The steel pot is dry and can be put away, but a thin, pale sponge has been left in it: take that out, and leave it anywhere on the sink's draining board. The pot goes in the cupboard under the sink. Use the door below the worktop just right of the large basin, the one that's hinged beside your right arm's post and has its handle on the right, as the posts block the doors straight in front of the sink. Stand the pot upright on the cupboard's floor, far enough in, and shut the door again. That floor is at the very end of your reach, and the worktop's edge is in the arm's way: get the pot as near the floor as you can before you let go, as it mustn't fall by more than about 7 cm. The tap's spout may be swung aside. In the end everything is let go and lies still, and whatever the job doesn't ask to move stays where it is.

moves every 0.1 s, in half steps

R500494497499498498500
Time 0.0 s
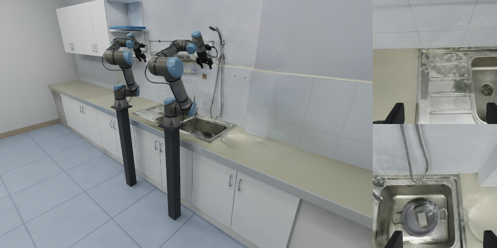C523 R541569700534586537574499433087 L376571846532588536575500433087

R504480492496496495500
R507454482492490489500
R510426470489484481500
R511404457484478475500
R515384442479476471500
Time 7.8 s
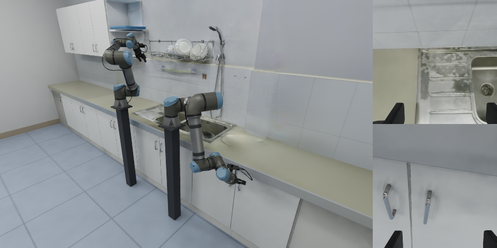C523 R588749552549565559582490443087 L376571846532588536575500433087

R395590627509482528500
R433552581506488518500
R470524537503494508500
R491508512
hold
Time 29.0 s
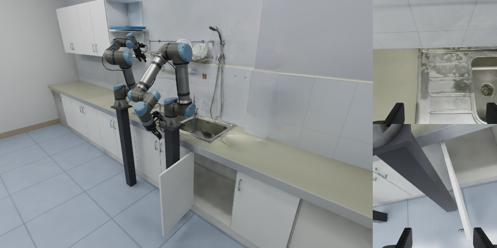C523 R447662565522583552565527429069 L376571846532588536575500433087

R503492500
hold
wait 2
R504502499500498500500
R518504497499492498500
R538508497498484497500
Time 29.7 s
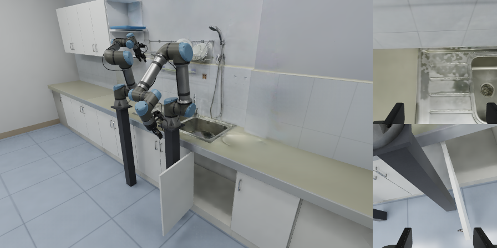C523 R449662565521583552567527431069 L376571846532588536575500433087

R559512499498474494500
R577516500498466494500
R595518505497458492500
R611522513496452491500
R622524524497446490500
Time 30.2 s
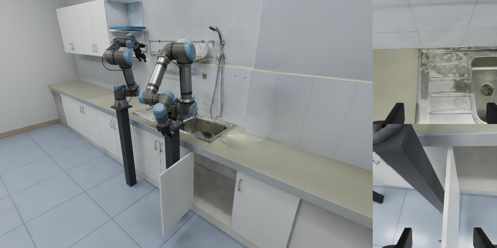C523 R468665567510583555586521453069 L376571846532588536575500433087

R632526537496440488500
R635528552498434487500
R637530568497430485500
R634530585499428486500
R629530601501424484500
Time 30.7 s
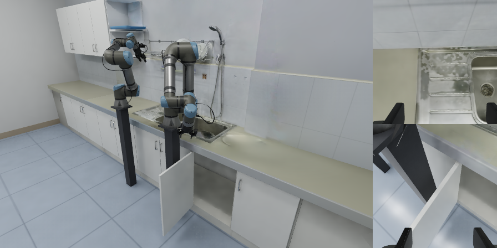C523 R498672581490584553599510503069 L376571846532588536575500433087

R618530617504422485500
R603530630504420485500
R587528642504420485500
R569528648505420484500
R550526652507420485500
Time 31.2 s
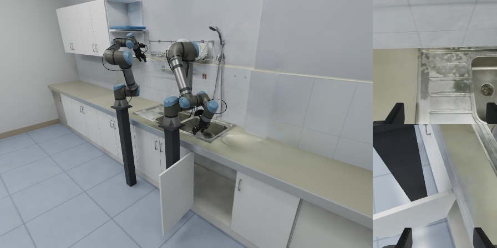C523 R519678611469585543579498561069 L376571846532588536575500433087

R531526651508422487500
R512524648509424488500
R497524641509428488500
R481522633510432490500
R472520620508436491500
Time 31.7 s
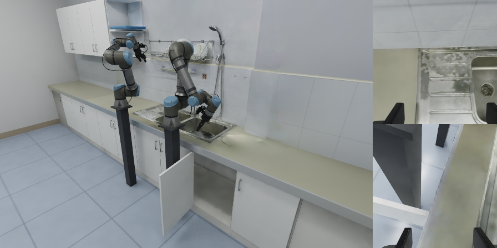C523 R520683643457586527533487594069 L376571846532588536575500433087

R463516609510440493500
R460514594508446494500
R458512578508452494500
R459512562506458495500
R466510548506466498500
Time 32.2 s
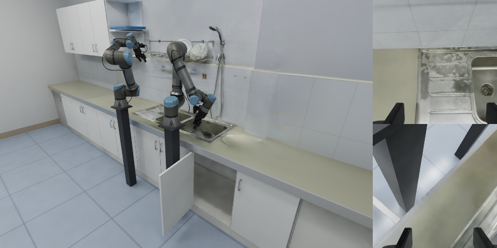C523 R511686662453587514494481598069 L376571846532588536575500433087

R473506535504476499500
R483504520503486500500
R490502510502494499500
R498502504
hold
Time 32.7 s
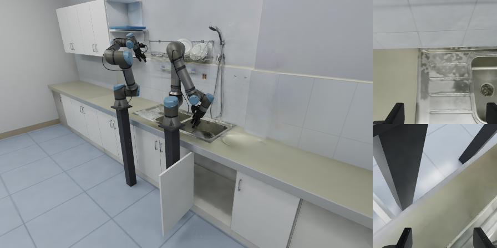C523 R508687665452587512485479597069 L376571846532588536575500433087

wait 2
R508502501499498498500
R530512507498490494500
R563528518499480488500
R592548534497470482500
R613566559498462477500
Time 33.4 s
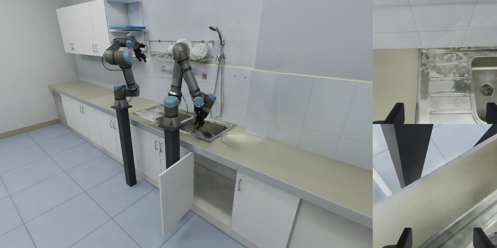C523 R520693669458591505471482594069 L376571846532588536575500433087

R621586590497454472500
R619606621500450470500
R604622652505446469500
R578634674507446470500
R545640686509446471500
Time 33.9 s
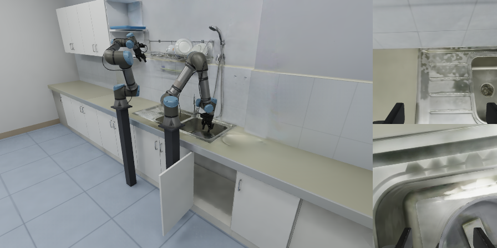C523 R543718700481598495434491574069 L376571846532588536575500433087

R509640682510452473500
R484632663511456475500
R465614638510464480500
R463590604508470484500
R472556563504482492500
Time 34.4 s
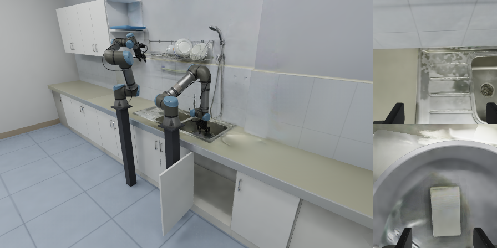C523 R539743732499600499414499551069 L376571846532588536575500433087

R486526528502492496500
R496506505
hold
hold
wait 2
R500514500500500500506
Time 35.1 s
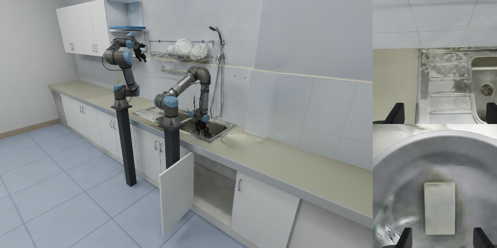C523 R538746734500600500413500549069 L376571846532588536575500433087

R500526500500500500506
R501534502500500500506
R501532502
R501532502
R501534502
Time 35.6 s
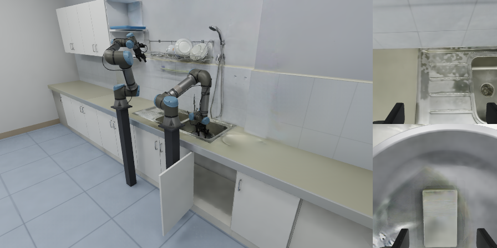C523 R538752734500600500413500549075 L376571846532588536575500433087

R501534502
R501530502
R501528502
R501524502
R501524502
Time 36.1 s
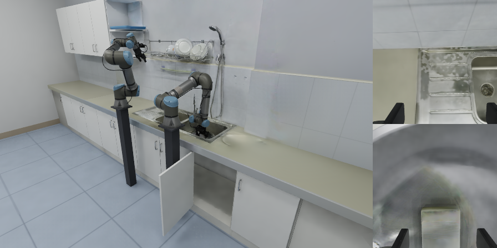C523 R538759734500600500413500549075 L376571846532588536575500433087

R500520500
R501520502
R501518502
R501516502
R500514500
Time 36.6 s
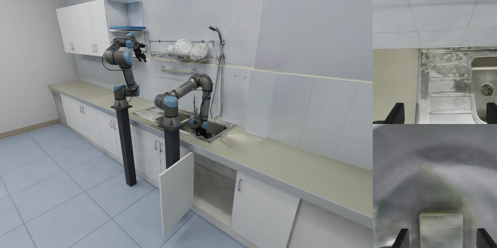C523 R538763734500600500413500549075 L376571846532588536575500433087

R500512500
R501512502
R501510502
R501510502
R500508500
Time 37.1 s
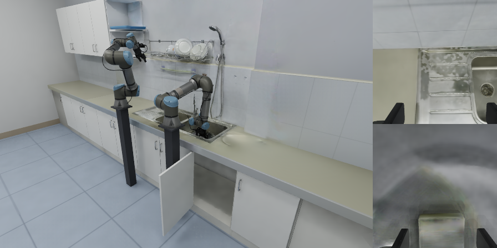C523 R539765734500600500413500549075 L376571846532588536575500433087

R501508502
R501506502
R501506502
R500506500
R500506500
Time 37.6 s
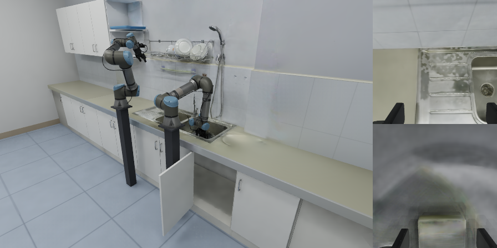C523 R539767734500600500413500549075 L376571846532588536575500433087

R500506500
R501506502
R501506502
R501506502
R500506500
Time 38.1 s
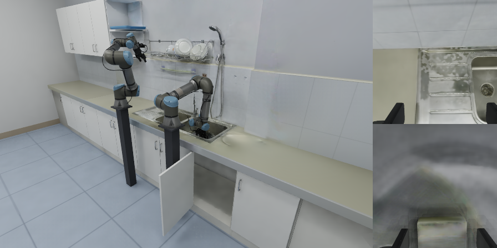C523 R539768734500600500413500549075 L376571846532588536575500433087

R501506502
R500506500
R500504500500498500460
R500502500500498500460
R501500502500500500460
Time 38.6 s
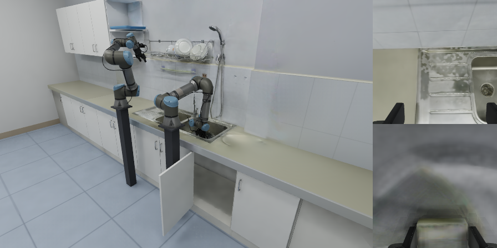C523 R539769734500600500413500549053 L376571846532588536575500433087

R501500502500500500460
R501500502500500500460
R500500500500500500460
R500500500500500500460
hold
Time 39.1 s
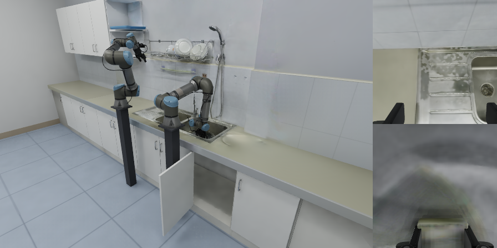C523 R539769735500600500413500549047 L376571846532588536575500433087

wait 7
R496488505
R485456521
R465410540500498500490
R444364556
R419336559501496502490
